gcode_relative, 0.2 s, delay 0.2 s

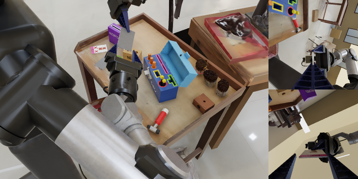R 352 -13 270, 61 78 -13, -68 60 42, 67. L 409 39 297, -19 -84 -50, 6 -52 85, 2. Camera -23 -537 853, 39 48 -79, 78 -63 0

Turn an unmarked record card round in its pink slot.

T1 G91 G1 X-11.5 Y-14.9 Z4.1 A0.0 B0.0 C0.0 S68.4
T2 G91 G1 X-0.3 Y0.1 Z-0.4 A0.0 B0.0 C0.0 S0.0
